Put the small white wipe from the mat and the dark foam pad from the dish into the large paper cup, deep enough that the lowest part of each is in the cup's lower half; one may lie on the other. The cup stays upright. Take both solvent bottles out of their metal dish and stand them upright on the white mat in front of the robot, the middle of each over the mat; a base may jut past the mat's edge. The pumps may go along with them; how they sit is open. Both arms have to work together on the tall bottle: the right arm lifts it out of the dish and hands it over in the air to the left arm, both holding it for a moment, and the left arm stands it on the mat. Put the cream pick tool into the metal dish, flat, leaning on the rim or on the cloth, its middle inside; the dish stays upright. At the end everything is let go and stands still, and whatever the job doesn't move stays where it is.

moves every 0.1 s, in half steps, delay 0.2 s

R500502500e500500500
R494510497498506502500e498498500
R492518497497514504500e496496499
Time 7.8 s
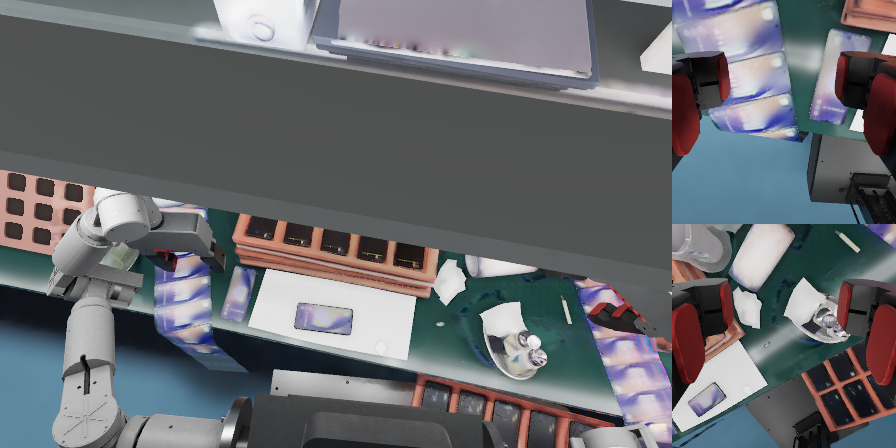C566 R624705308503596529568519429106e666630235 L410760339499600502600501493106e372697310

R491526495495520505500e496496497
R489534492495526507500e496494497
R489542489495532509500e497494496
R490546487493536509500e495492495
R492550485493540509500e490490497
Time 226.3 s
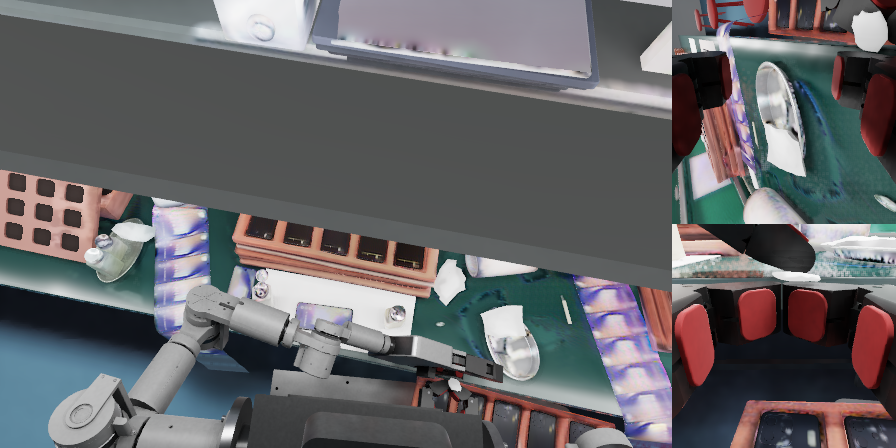C566 R581800272519509598598502480002e591729162 L592778274584552484450585516106e431723303

L499500494
L499500496
L498500498e499492504
L501500496e501492504
hold
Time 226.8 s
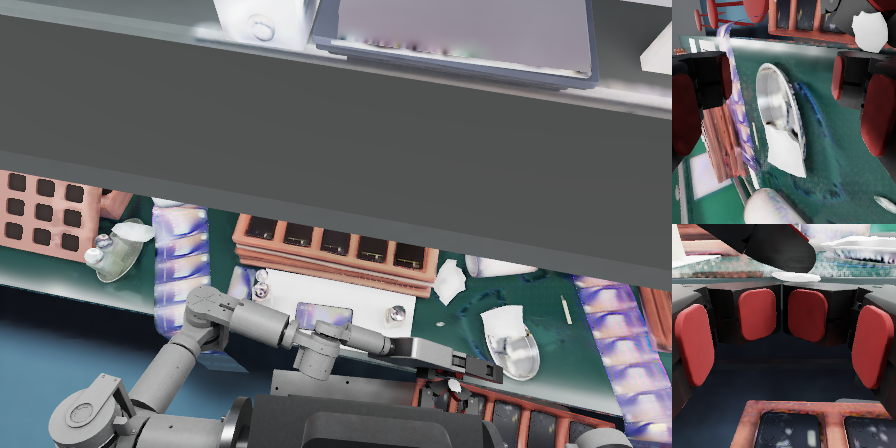C566 R581800272519509598598502480002e591729162 L592779273584552484450585516106e431723303

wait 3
L500500502
L501500506
L501498510
L503494510
L498486516
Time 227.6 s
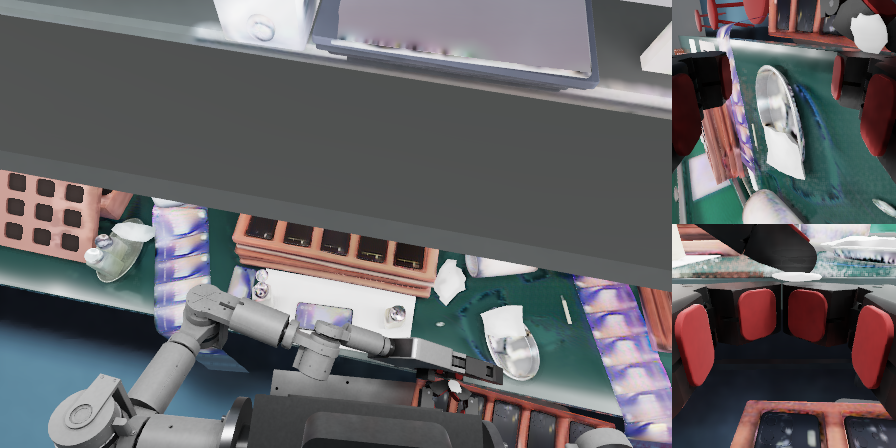C566 R581800272519509598598502480002e591729162 L592779273584552484450585515106e430721305

L494478515
L467454520
L438432524
L430426525
L428430529e433434537
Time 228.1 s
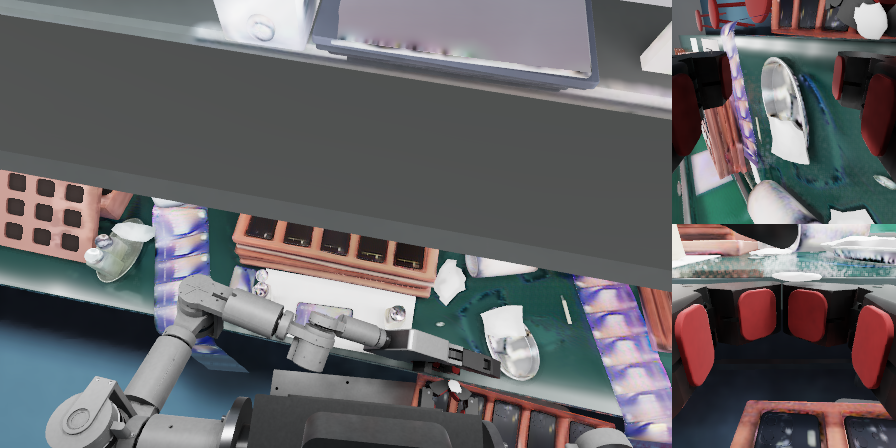C566 R581800272519509598598502480002e591729162 L585769277584552483450585516106e425714309

L424432528e425428532
L421434530
L445458519
L468478514
L477486507
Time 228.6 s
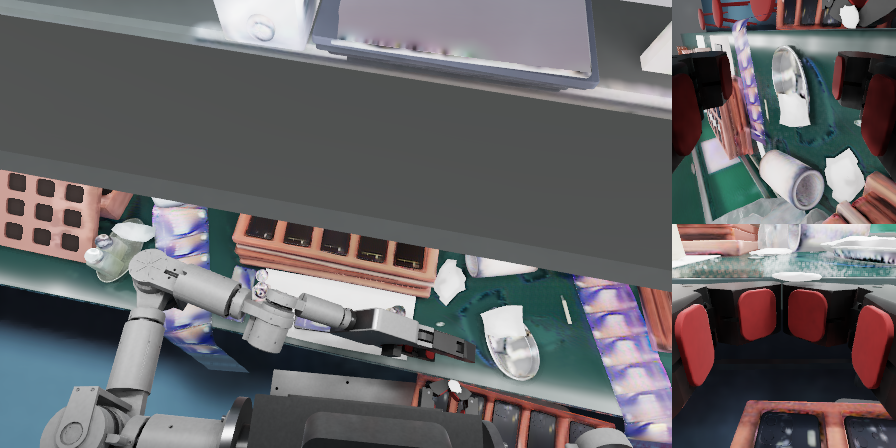C566 R581800272519509598598502480002e591729162 L567752284584552484450585515106e408700316

L475486507
L475486509
L477486509
L477486507
L481490506e482506496
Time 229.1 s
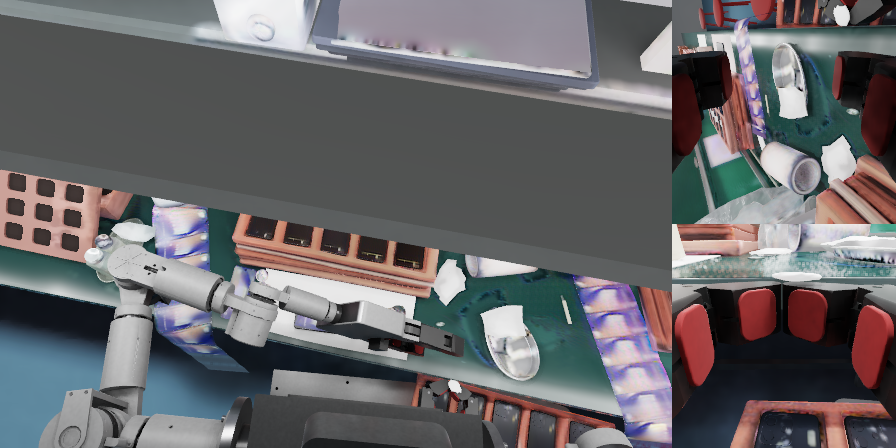C566 R581800272519509598598502480002e591729162 L560750286583553484449585515106e400696316

L481492506e480510495
L477490507
L475490509
L475492507
L475490507
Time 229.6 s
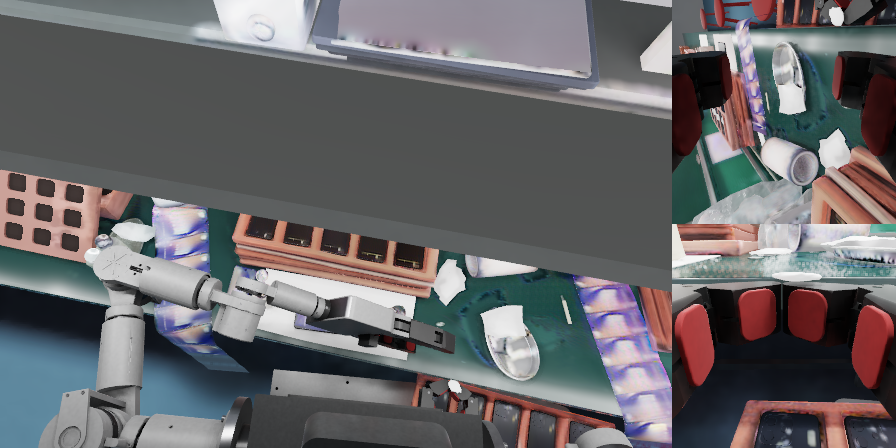C566 R581800272519509598598502480002e591729162 L555747288584552484449585515106e394695316

L475490507
L475490507e475510491
L479494505e481516491
L479496505
L477492507
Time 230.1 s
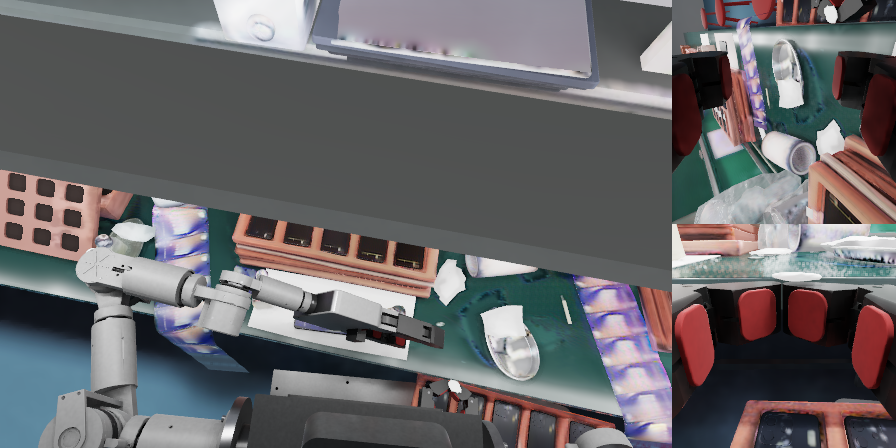C566 R581800272519509598598502480002e591729162 L548744290584552484450585515106e387694314

L473492507
L473494507
L473494507e475514489
L473492508e476518487
L475492507
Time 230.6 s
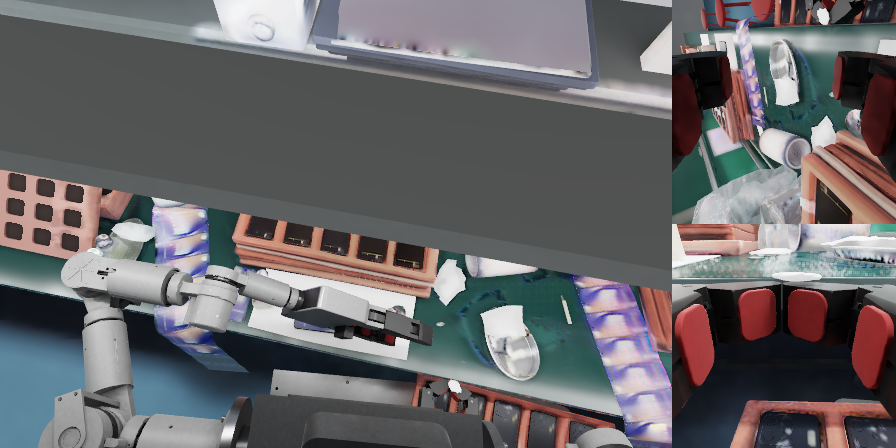C566 R581800272519509598598502480002e591729162 L542743291584552484450585515106e381695312

L479496505
L479496505
L475494507
L473492507
L473494507e480516485
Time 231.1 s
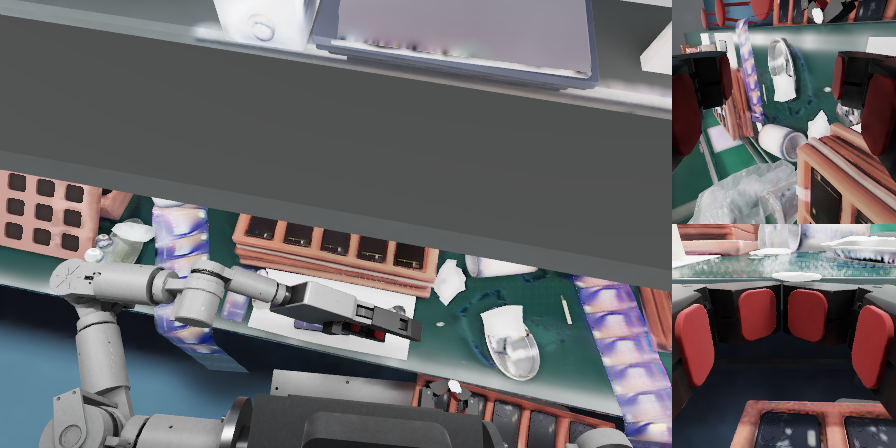C566 R581800272519509598598502480002e591729162 L535741293584552484450585515106e375697309

L473494507e482520485
L475492507
L473494507
L479494505
L479494505
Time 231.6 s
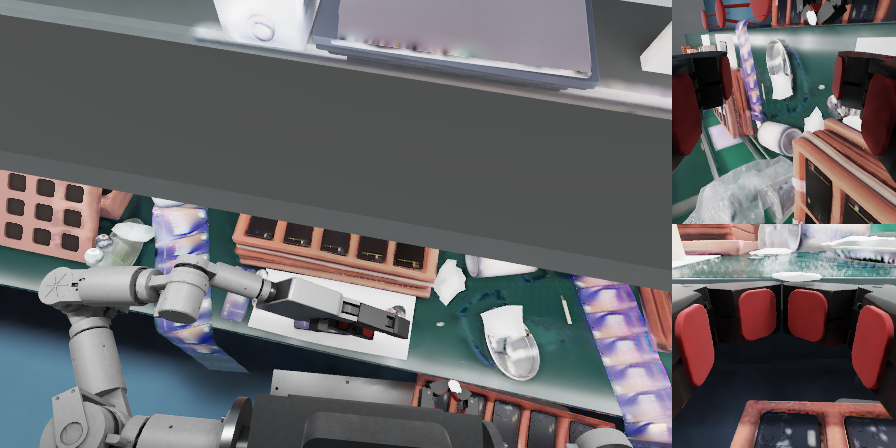C566 R581800272519509598598502480002e591729162 L528740294584552483450585515106e370699305

L475494505
L475494507e484514486
L473494508e484516484
L473494507
L473494507
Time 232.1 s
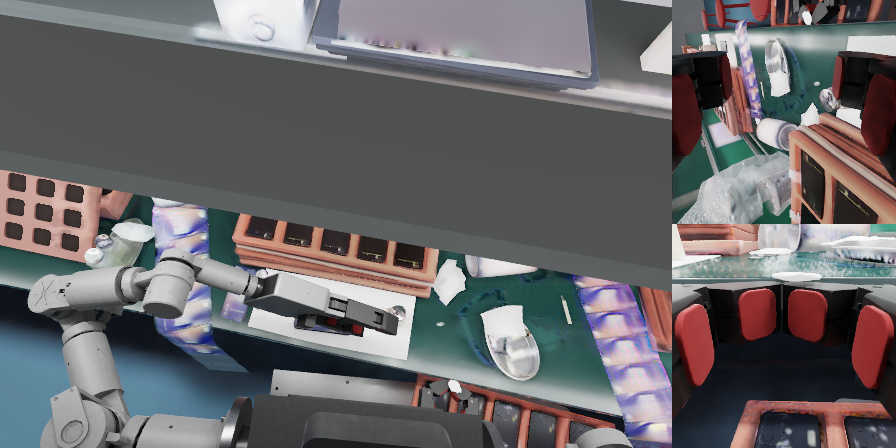C566 R581800272519509598598502480002e591729162 L522738296584552483450585515106e365700302

L473492507
L479494505
L479494505
L475494507
L473494508
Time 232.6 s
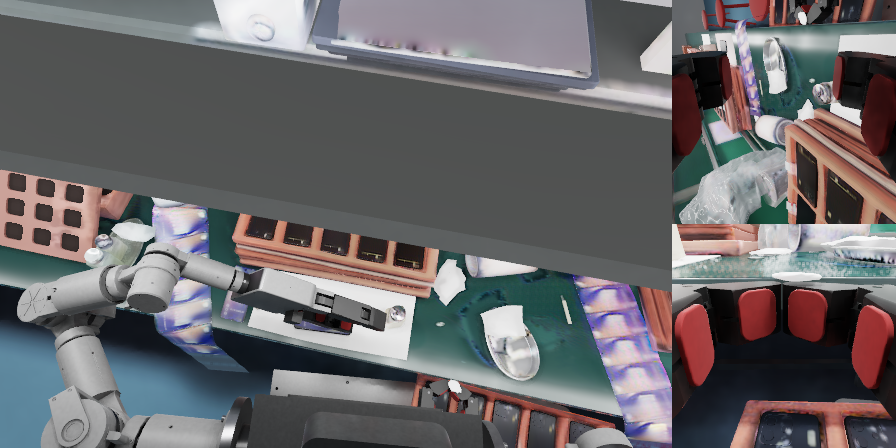C566 R581800272519509598598502480002e591729162 L516736297584552483450585515106e361701298

L475494507
L473492507e488510486
L473492507e488512484
L473496505
L479496505
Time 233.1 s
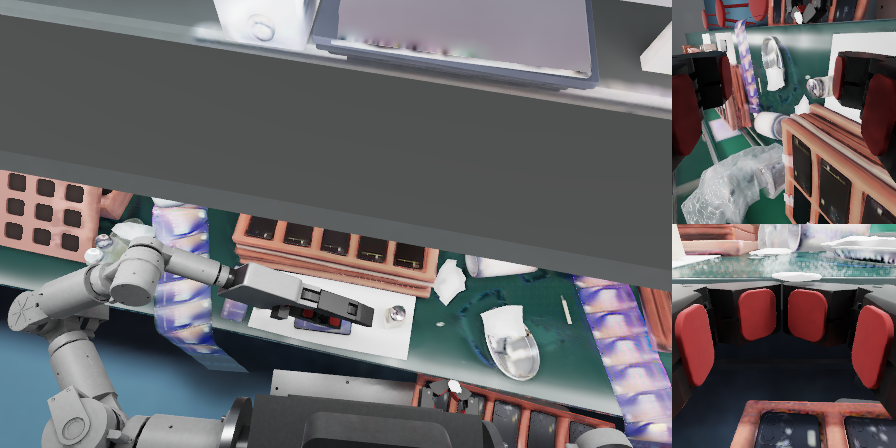C566 R581800272519509598598502480002e591729162 L509735299584552484450585515106e357701294

L481494506
L477492507
L473492507
L473494507
L473494507
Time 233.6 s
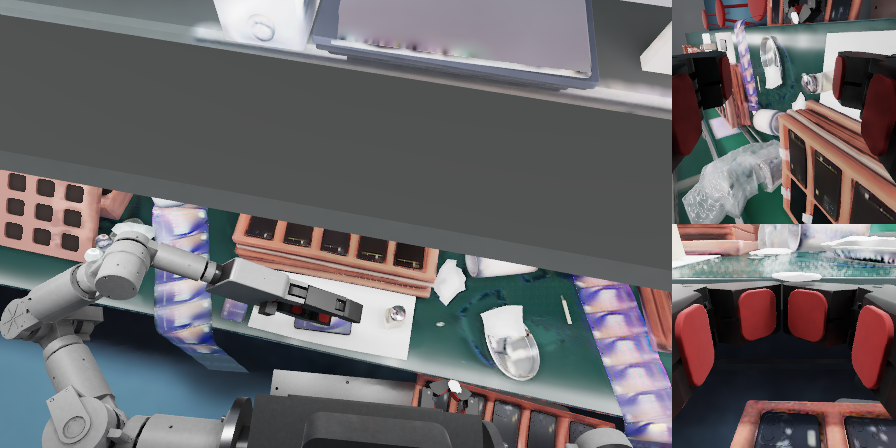C566 R581800272519509598598502480002e591729162 L503733301584552484450585515106e354702291

L473492507
L475492507
L479494505
L481496504
L481496504
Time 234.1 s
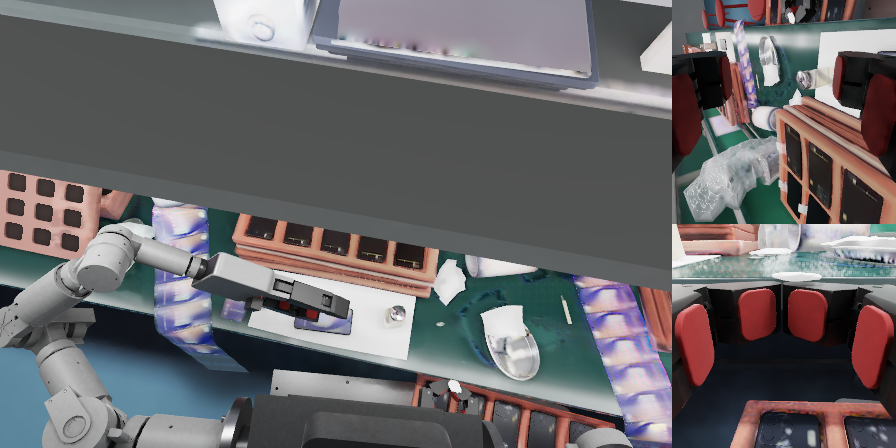C566 R581800272519509598598502480002e591729162 L496731303584552484450585515106e351701288

L481494504
L485496504
L487496504
L487496504
L488496502
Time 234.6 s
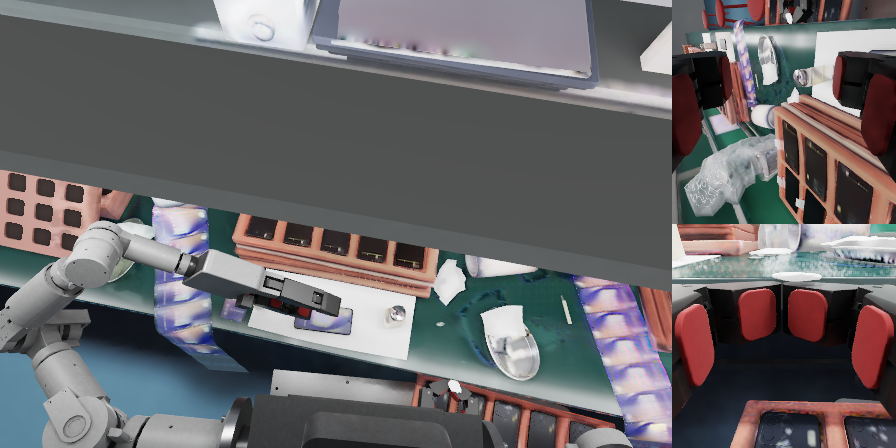C566 R581800272519509598598502480002e591729162 L492730304584552483450585515106e349701286

L490496503
L492498503
L492498501
L492496501
L492498501
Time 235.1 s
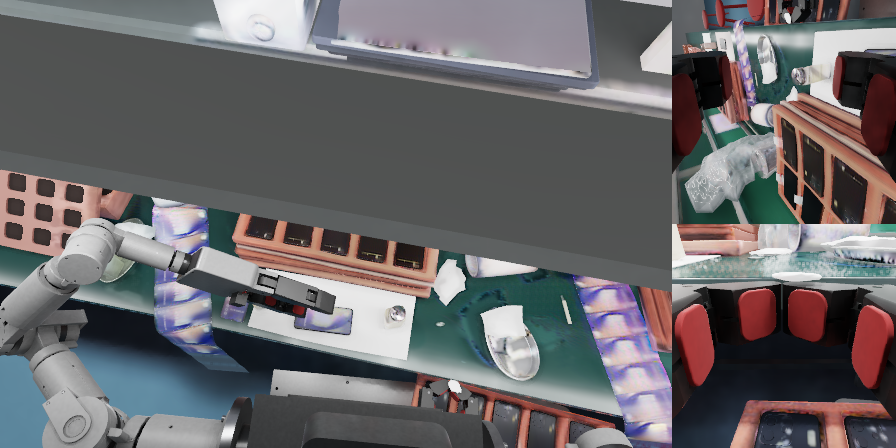C566 R581800272519509598598502480002e591729162 L489730305584552484450585515106e348701285

L494498501
L496498501
L496498501
L496498501
L496498501
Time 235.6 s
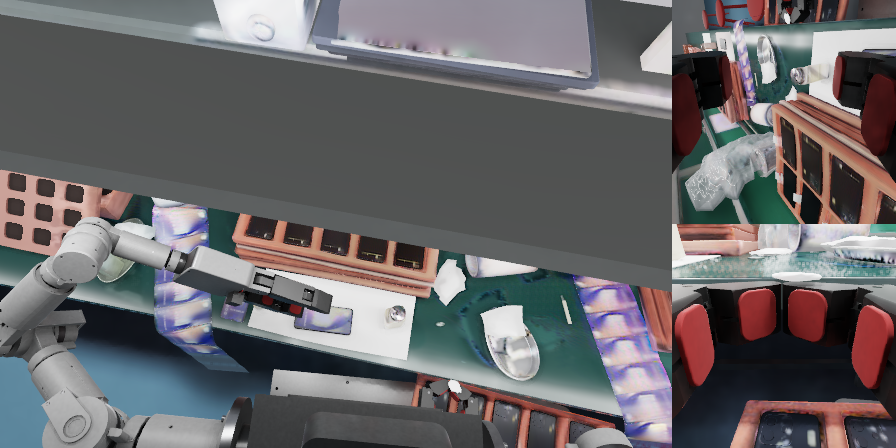C566 R581800272519509598598502480002e591729162 L487729305584552483450585515106e348700284

L494500501
L494498501
L496498501e504510501
L496498501e504510501
L496498501
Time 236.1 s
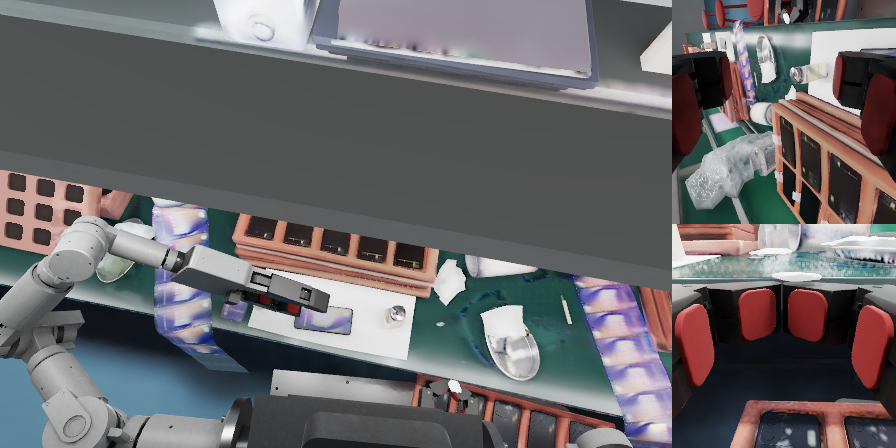C566 R581800272519509598598502480002e591729162 L486729305584552483450585515106e347701283

L496498501
L496498501
hold
hold
hold
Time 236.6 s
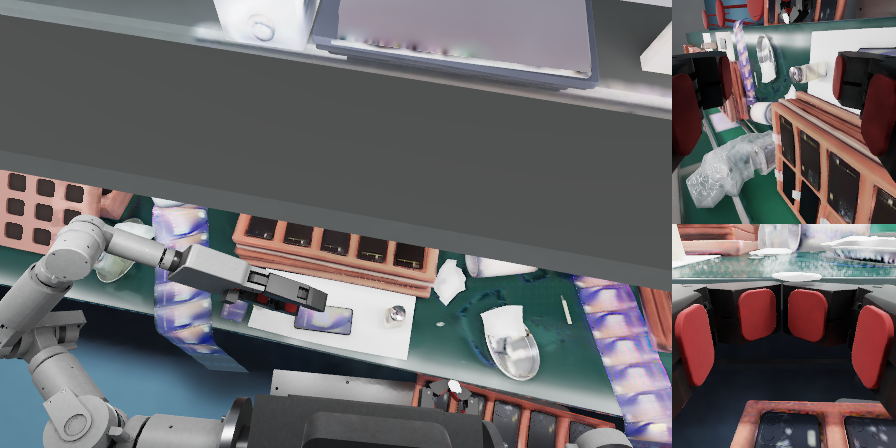C566 R581800272519509598598502480002e591729162 L485729306584552483450585515106e347701283

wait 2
R500498500
R500496498
R501492496
R499490496
R498482498502500500500
R498476498504500499500
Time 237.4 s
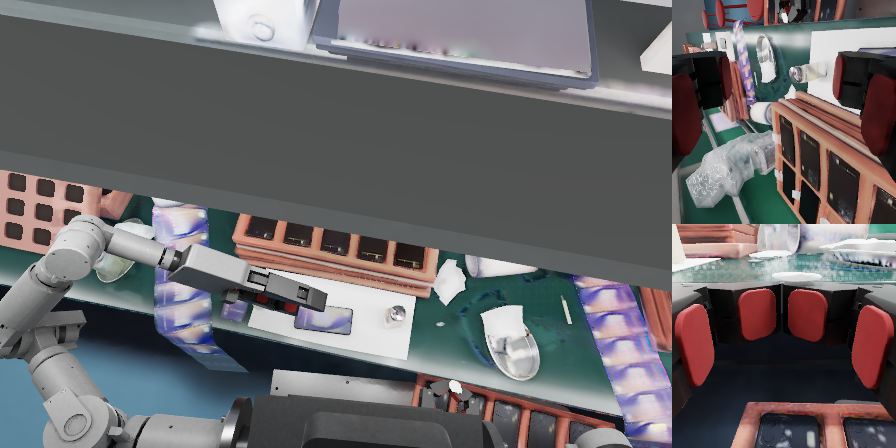C566 R581799271520508598598502480002e591728161 L485729306584552484450585515106e347701283

R500472500
R500466500504500499500
R500464502
R501462506
R502464514502500500500
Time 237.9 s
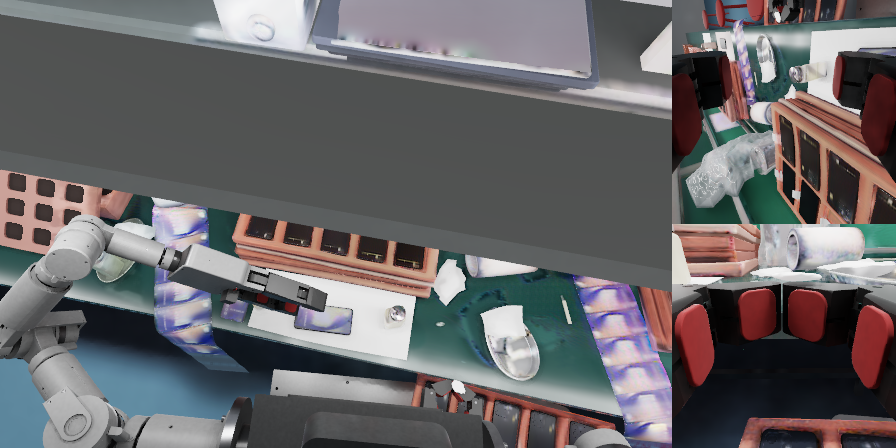C566 R581791271520505598598502480002e592725159 L485729306584552484450585515106e347701283

R503466521504500501500
R506468531
R507470537502500498500
R507472539
R507476539
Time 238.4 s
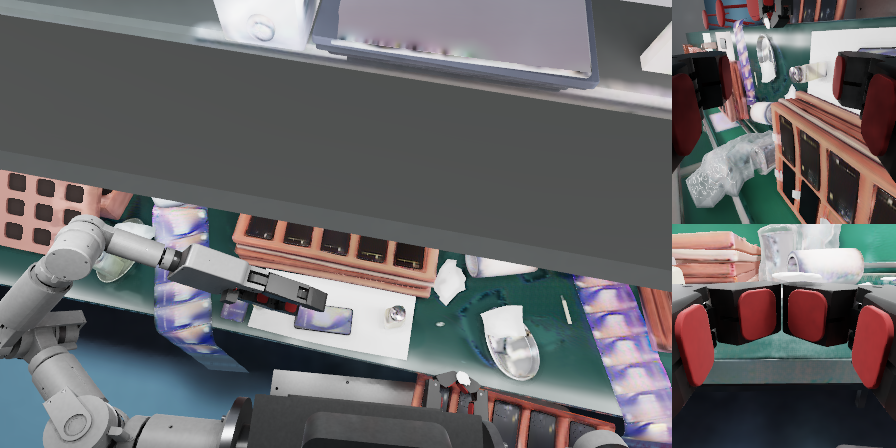C566 R582781278520502598598503480002e594720155 L485729306584552484450585515106e347701283

R505484527
R504492515
R503496510
R501496508
R501494506
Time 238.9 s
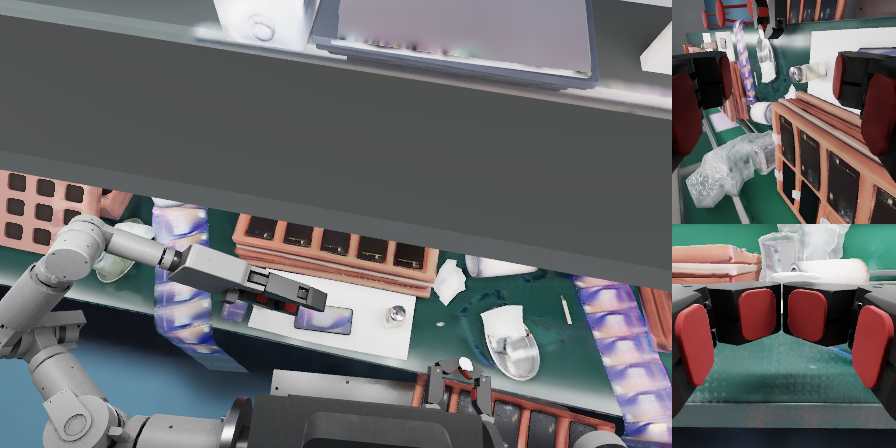C566 R583777284519502598598502481002e595718154 L485729306584552484450585515106e347701283

R501496506
R501498506
R503498506
R501498504
R503494508
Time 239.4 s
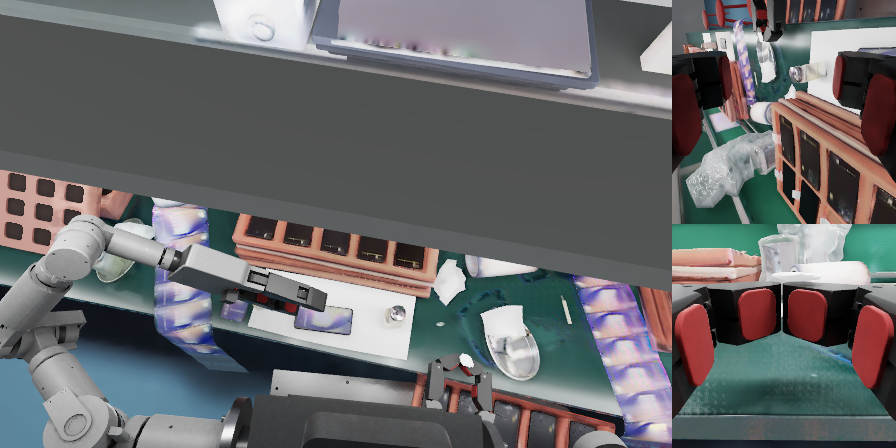C566 R583776286519502598598502481002e595718154 L485729306584552484450585515106e347701283

R502490514
R503494510
R501498506
hold
hold
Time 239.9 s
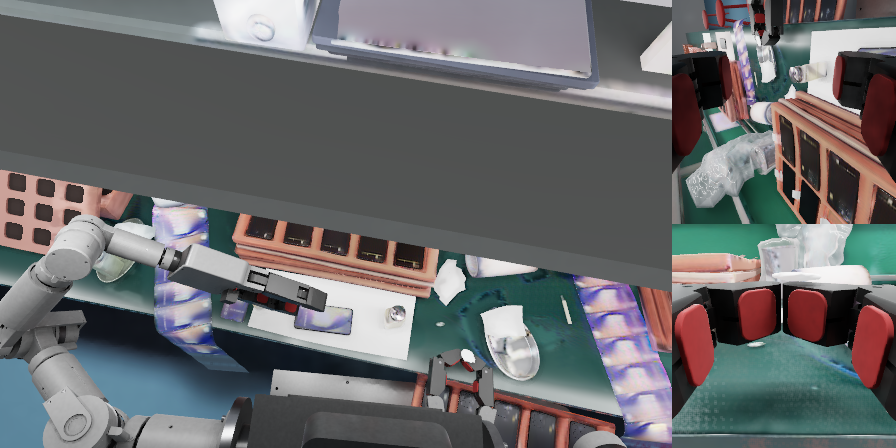C566 R584775289519502598598502481002e596718154 L485729306584552484450585515106e347701283

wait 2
R503494510502500500500
R503488521
R503486523
R503486523502498498500
R503488523
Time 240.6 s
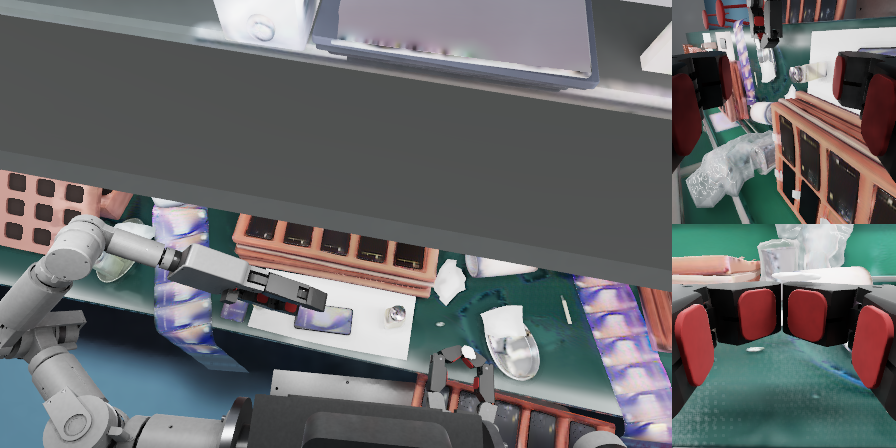C566 R584772292519501598598503481002e596718154 L485729306584552484450585515106e347701283

R503488525
R502490516
R502490516
R503488523
R503488525
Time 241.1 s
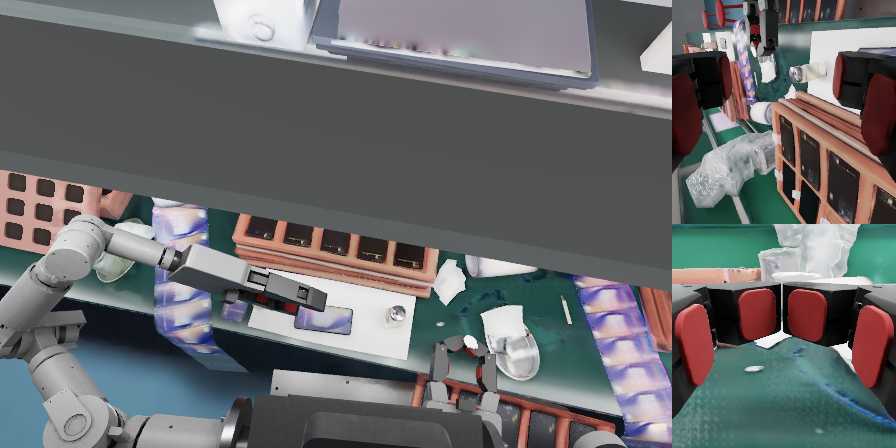C566 R585770297518501598598502482002e597718154 L485729306584552484450585515106e347701283

R501488524
R501490520
R503488521
R503486523
R501488524
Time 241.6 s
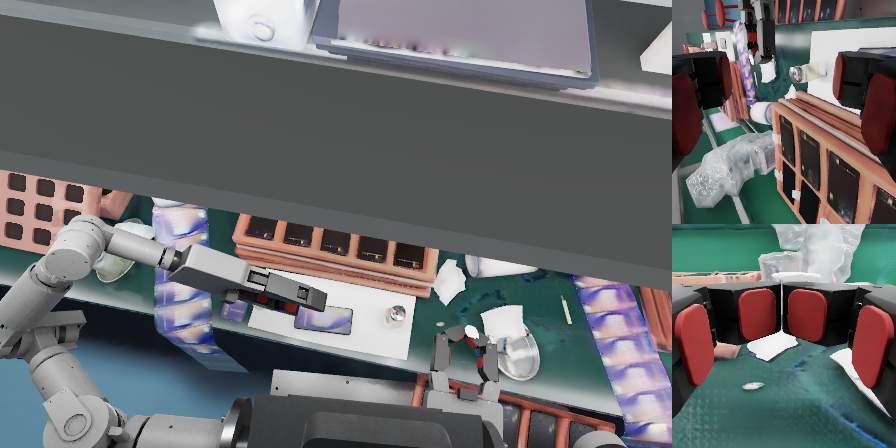C566 R586766303518500598598502482002e596719154 L485729306584552484450585515106e347701283

R503488525
R503490521
R501490520
R501488522
R503488525
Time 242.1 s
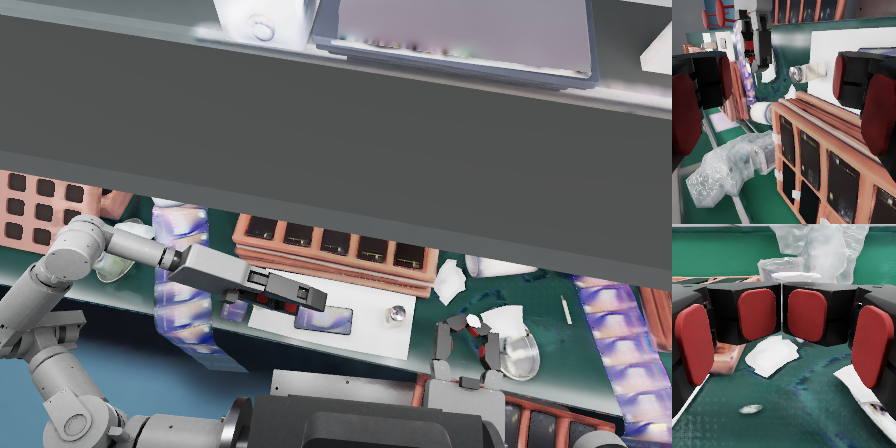C566 R587763309518500598598502482002e596719155 L485729306584552484450585515106e347701283

R503488527
R501490522
R501490520
R501490524
R503490527
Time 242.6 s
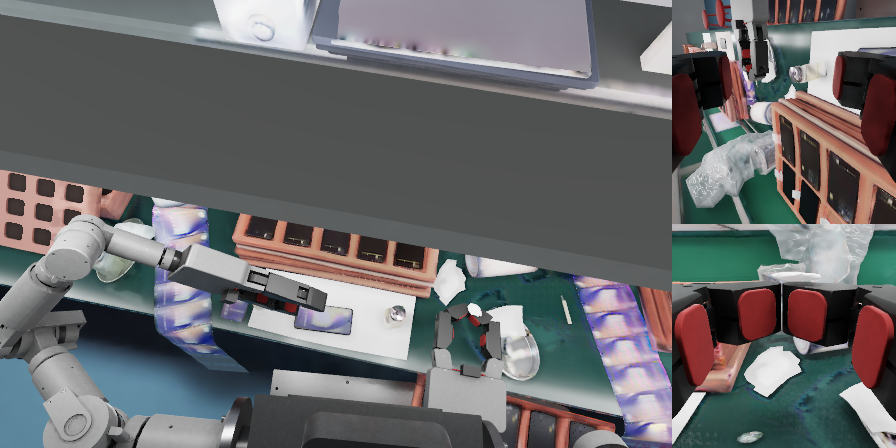C566 R587760315518500598598502482002e594721156 L485729306584552484450585515106e347701283

R503490527
R501490522
R499492522
R501492526500502502500
R501490526
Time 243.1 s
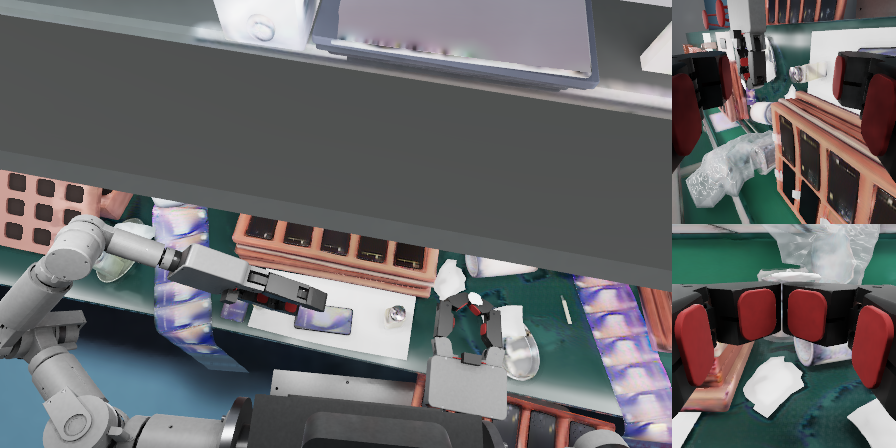C566 R588757322518500598598501482002e592723158 L485729306584552484450585515106e347701283

R501490526500502500500
R501494522
R501494522500504500500
R501492524
R500490528
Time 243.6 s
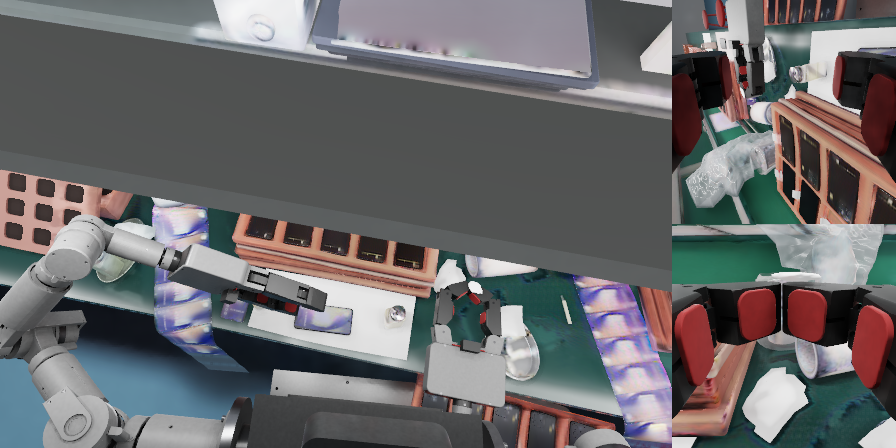C566 R589755328521501598598502479002e588726161 L485729306584552484450585515106e347701283

R498492528500502500500
R499492524
R499492522500504500500
R501492524
R500492528e489518519
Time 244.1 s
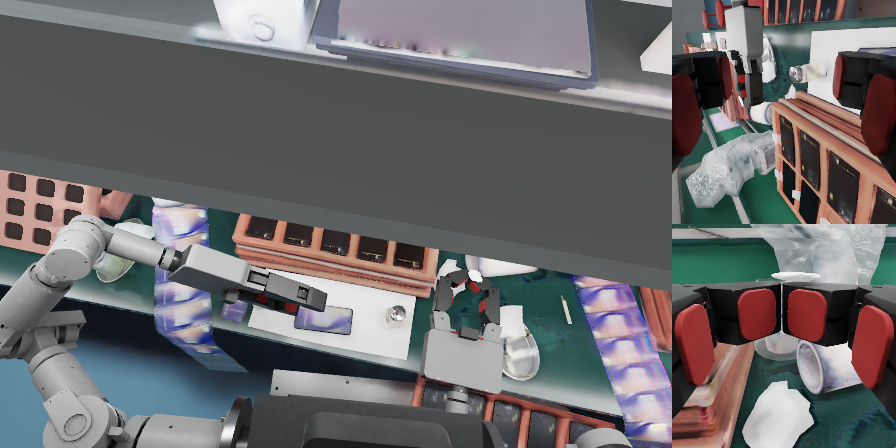C566 R589753335524500597597502476002e582729165 L485729306584552484450585515106e347701283

R498494528500502500500
R501494524
R499494524500504500500
R499494526
R501492526e493518521
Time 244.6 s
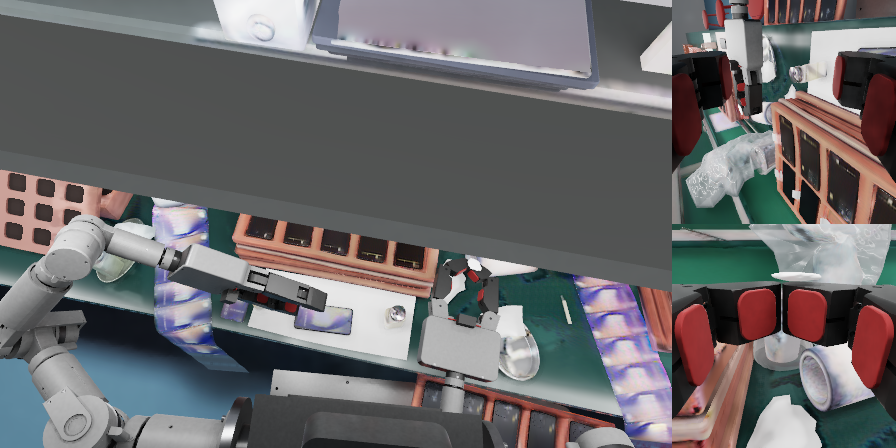C566 R589751342526500597597502474002e578732170 L485729306584552484450585515106e347701283

R500492528500502500500e495520524
R499494524
R499494522500502502500
R501494526500504500500
R498494528
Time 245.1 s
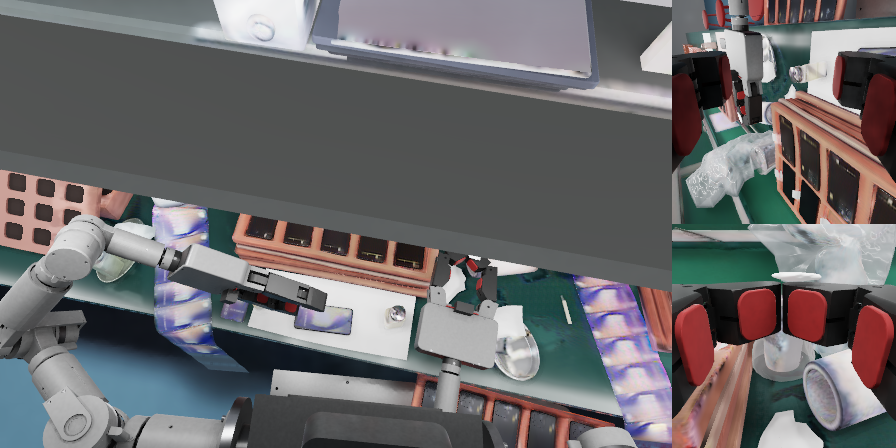C566 R588749348528500596596502472002e574735176 L485729306584552484450585515106e347701283

R498492528e492516527
R499494524500502500500e499518524
R499496522
R501494524500504502500
R498492528
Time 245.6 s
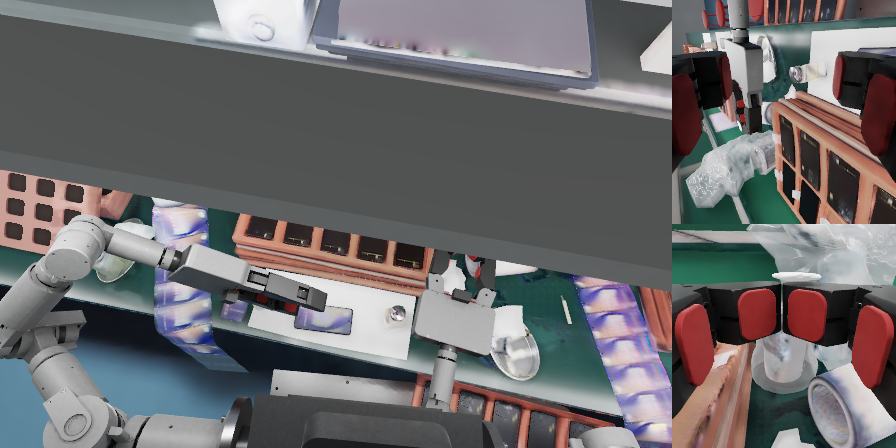C566 R588748355530500596595501470002e571738183 L485729306584552484450585515106e347701283

R498492528e494514529
R499494524500502500500e501518526
R501496520
R501496520500502500500
R501494520
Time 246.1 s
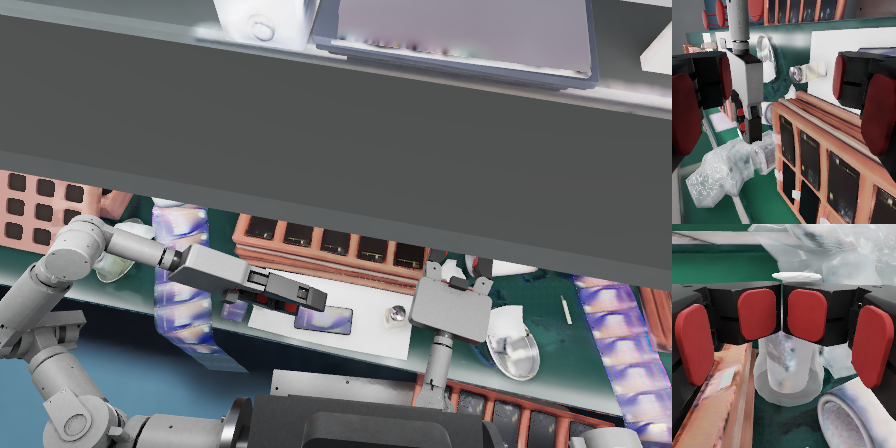C566 R588747362532501595595502468002e568740189 L485729306584552484450585515106e347701283

R500496516500502500500
R500496516
R500496514e507518521
R501498510500502500500e514520518
R501500508
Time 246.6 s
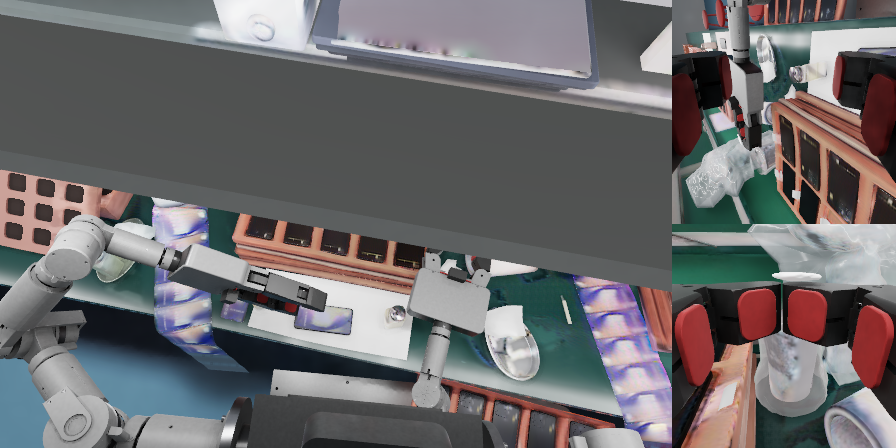C566 R588746366533501594594502467002e566741194 L485729306584552484450585515106e347701283

R501498510
R501498510
R501500508500502500500
R501500508e512516518
R501498508e516520516
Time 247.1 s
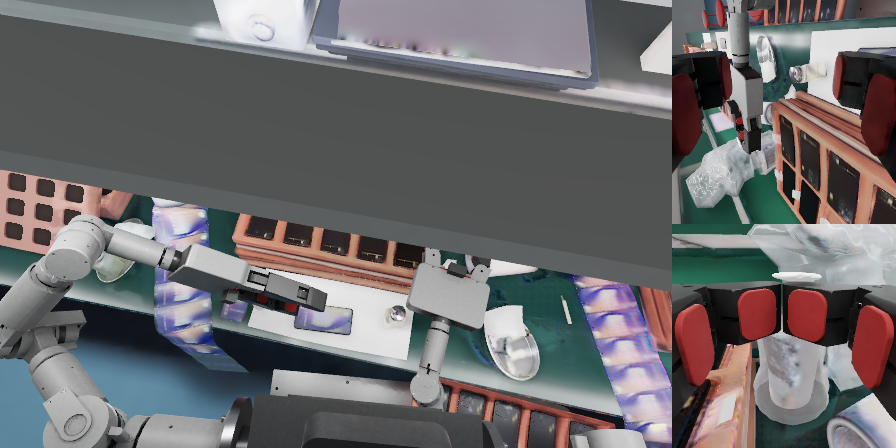C566 R589746369535501594594502465002e567743197 L485729306584552484450585515106e347701283

R499500506
R499500506
R499498506
R501498504500502500500e512514514
R501500504e518518517
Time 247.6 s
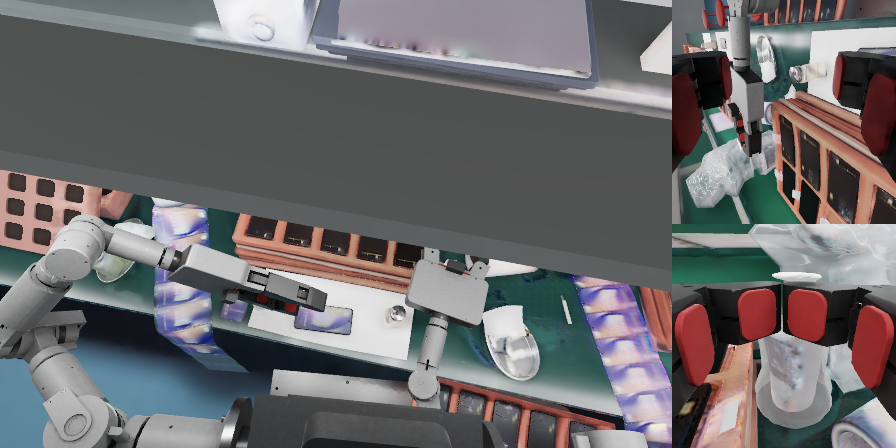C566 R588745370535501594594502465002e569746200 L485729306584552484450585515106e347701283

R501500506
hold
R500500502
R499500504e517514512
R499500506e520518515
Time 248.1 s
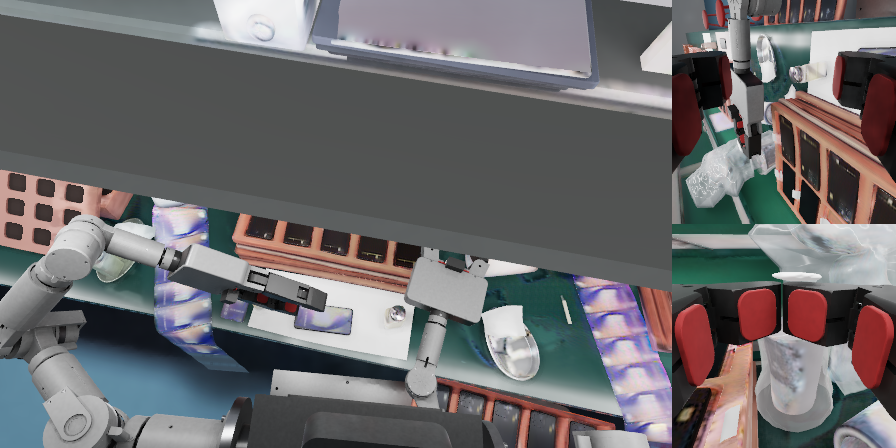C566 R588745371535501594593502465002e571748202 L485729306584552484450585515106e347701283

R503500504
R501500504
R499500504
Re513510512
Re513510510
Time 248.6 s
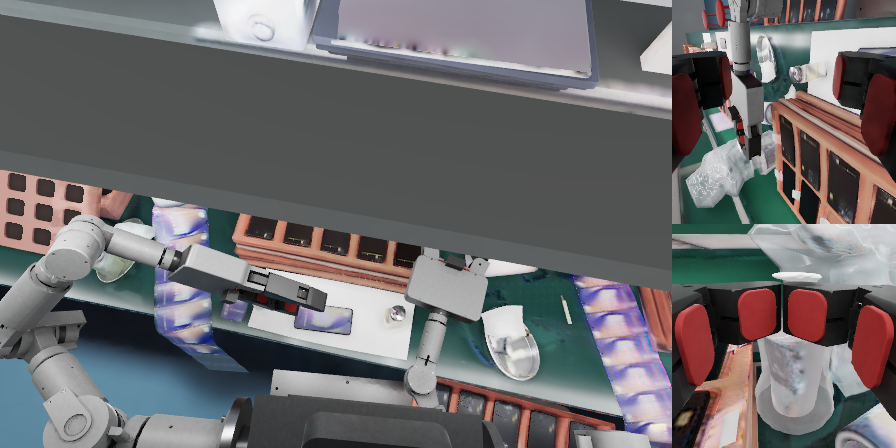C566 R589745373535501593593502465002e573750204 L485729306584552484450585515106e347701283

hold
hold
hold
R503500506498500502500
R505500511
R506502513498502502500
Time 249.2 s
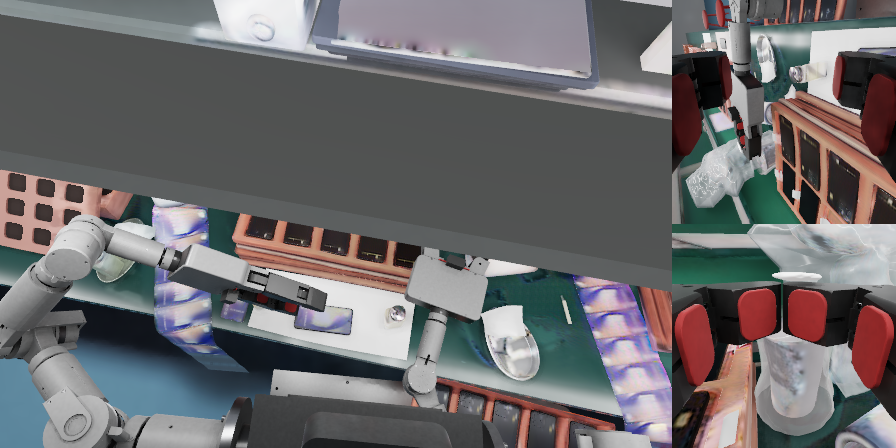C566 R589745373536502593593502464002e574751206 L485729306584552484450585515106e347701283

R506500517
R506500515e521516525
R504502513e527520524
R501502508
R505500509498500500500
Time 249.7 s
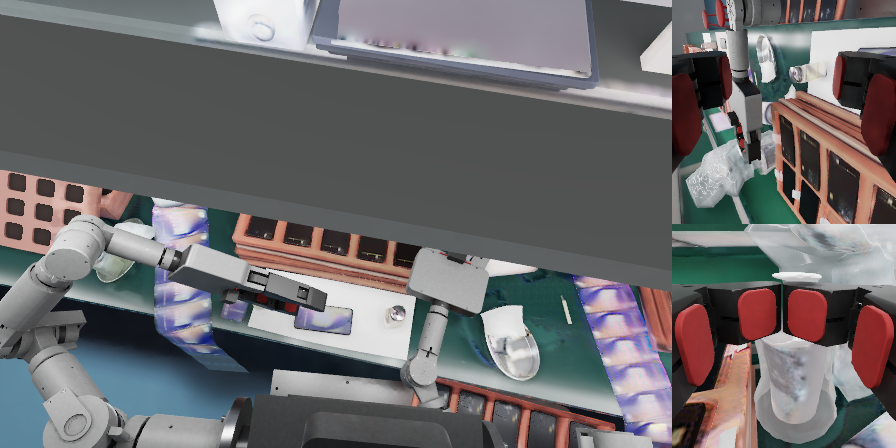C566 R590745377536503593593502464002e574752209 L485729306584552484450585515106e347701283

R505500511496500501500
R503502508e514510518
R501502508498500502500e525516522
R505502509
R503502506498500500500
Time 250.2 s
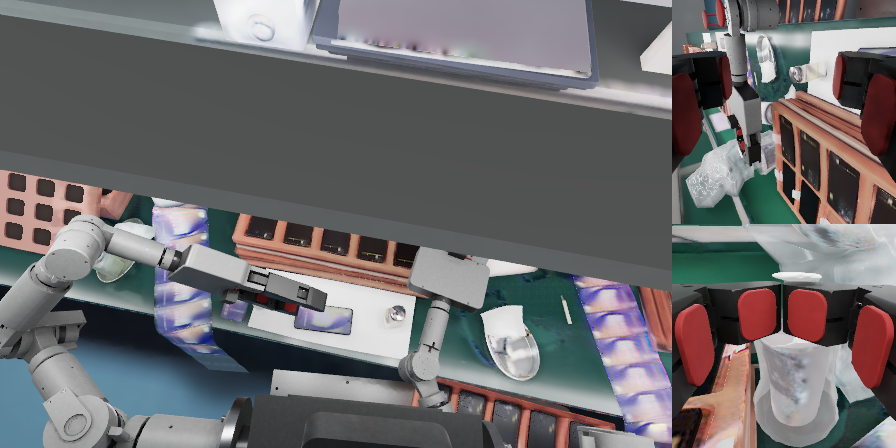C566 R591746379536506593593502464002e576753213 L485729306584552484450585515106e347701283

R501500506
R501500506498500502500e518510517
R501500504496498501500e516510518
R501502504494498501500
R501502504494500503500
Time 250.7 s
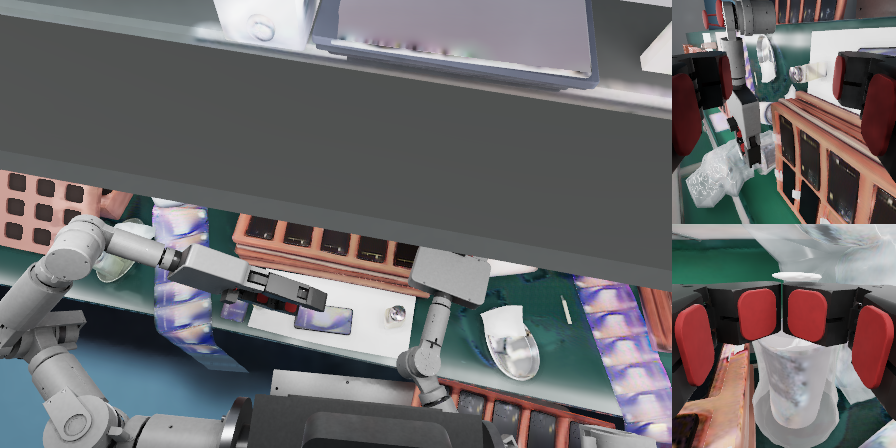C566 R592745381536507593593502464002e577754216 L485729306584552484450585515106e347701283

R499502504494500503500e502502518
R499502506494500503500e511508524
R499502506494500503500
R500500502487500506500
R500500500477500509500e451476532
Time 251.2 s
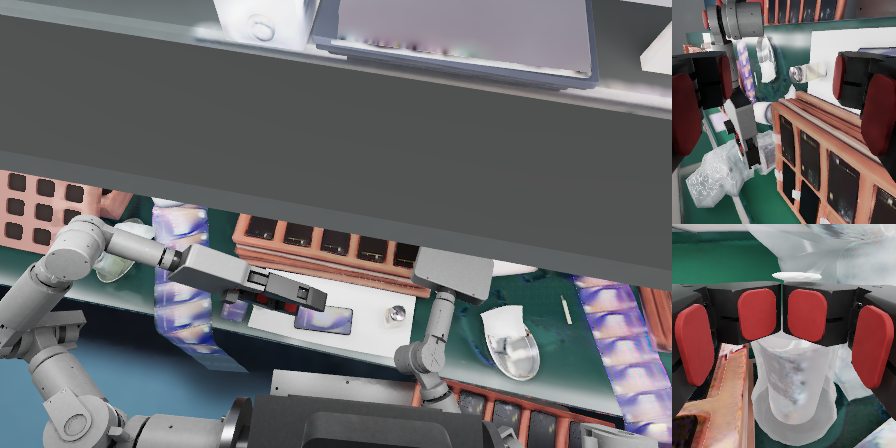C566 R593746382536514592593502463002e576754221 L485729306584552484450585515106e347701283

R498502500474500511500e473484565
R494504501474498513500
R494504501474498513500
R494500501474500511500e516482623
R496498501474500511500e521470628
